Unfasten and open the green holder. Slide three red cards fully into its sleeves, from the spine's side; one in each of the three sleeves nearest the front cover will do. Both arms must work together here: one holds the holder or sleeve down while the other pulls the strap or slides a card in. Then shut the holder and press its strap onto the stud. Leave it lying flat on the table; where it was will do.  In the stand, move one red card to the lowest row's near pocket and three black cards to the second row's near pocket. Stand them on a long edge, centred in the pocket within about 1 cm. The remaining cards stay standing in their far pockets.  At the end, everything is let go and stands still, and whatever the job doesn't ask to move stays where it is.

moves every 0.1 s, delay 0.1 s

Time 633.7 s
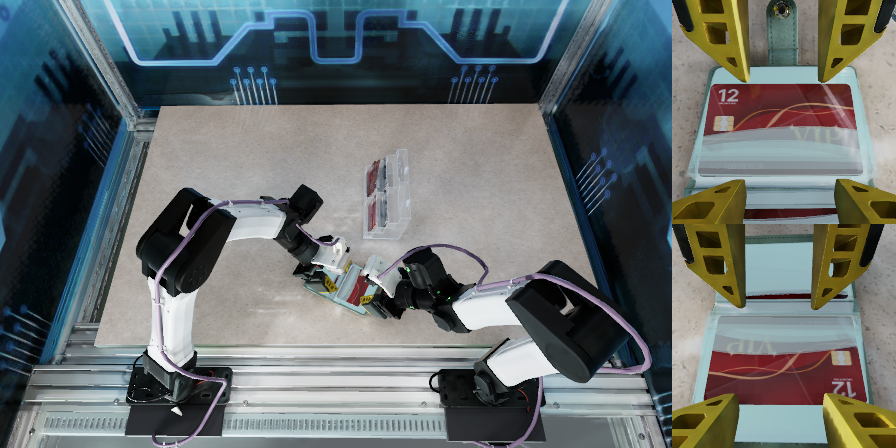C559 R513727348430564533542500591041 L500727354565569468457498410045

R502483498 L495476508503500497500
R500485499498500497500 L490473513503500497500
R497487500496500494500 L486471517504499497500
R498493499496500494500 L479472522505499496500
R502498497497501495500 L477474523506500496500
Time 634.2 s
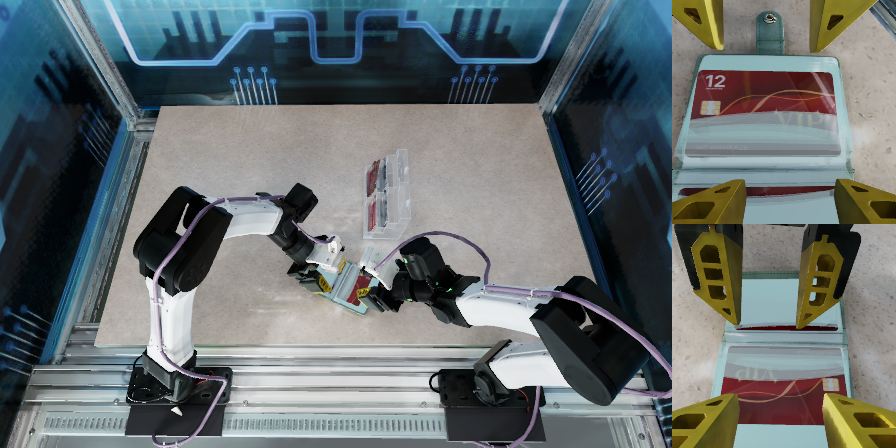C559 R511719350430564532541499591041 L496727353563569465457493410045

R507503495497502496500 L479474522507501495500
R506502496498501498500 L488475518507501494500
R504499498 L491477515507502495500
R503497499 L493477515506502495500
R503497499 L492477517507501495500
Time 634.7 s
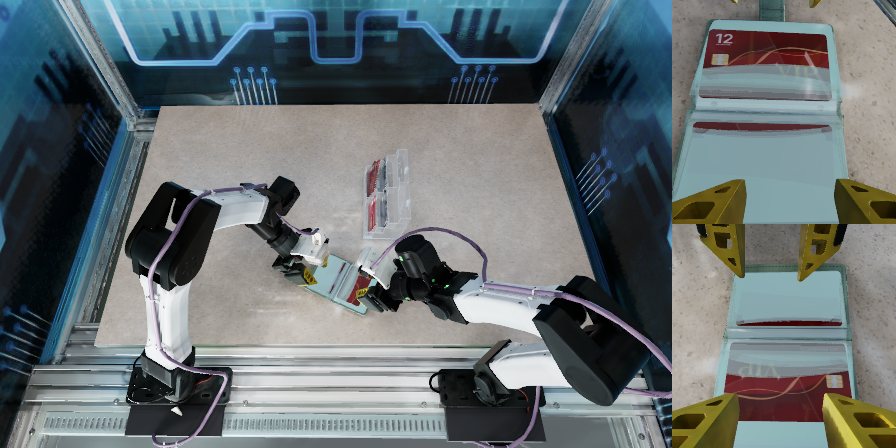C559 R511719349433567531542500591041 L488725357563569465457493410045

R502499500 L492478517506500495500
R502501500 L492481515506500495500
R502502499 L493481514506501495500
R501502499 L494480515506501495500
L495481515505500495500
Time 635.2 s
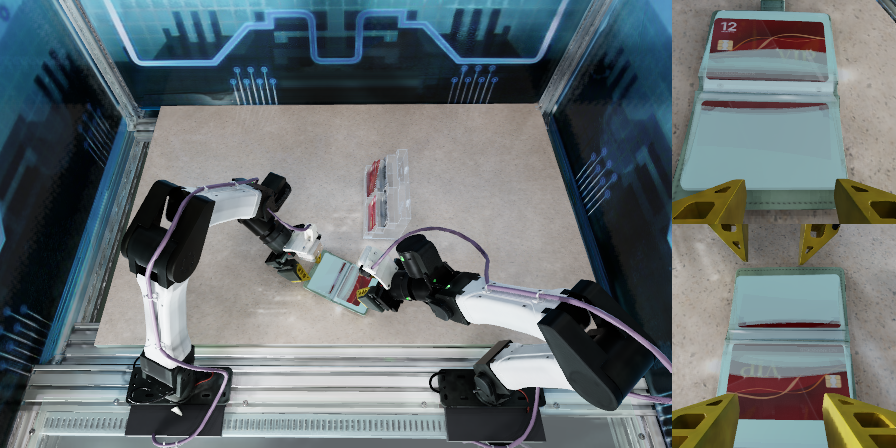C559 R511719349432567531542500591041 L484724359563569465457494410045

L497482514505500496500
L499483511504500496500
L501483510504500496500
L501484511504500496500
L501484511505500496500
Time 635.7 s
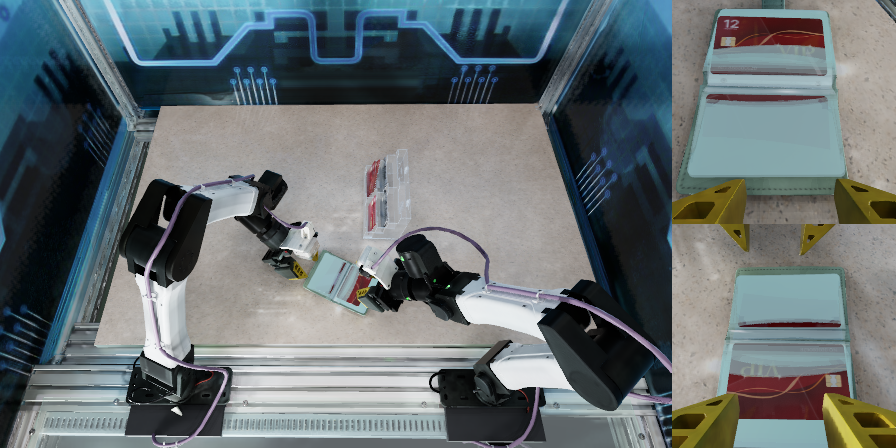C559 R511719349432567531542500591041 L483724359564569465457495410045

L501484511505500496500
L501486509504500496500
L501488506503500497500
L502490503502500497500
L502492501
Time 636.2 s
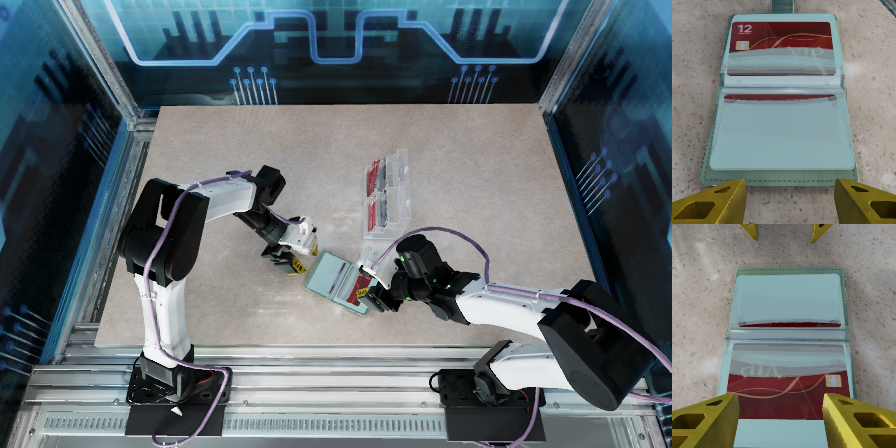C559 R511719349432567531542500591041 L483721362565569467457498410045

L501495501
L500498501
hold
hold
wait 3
R512503495501501500483 L501500500491490505500
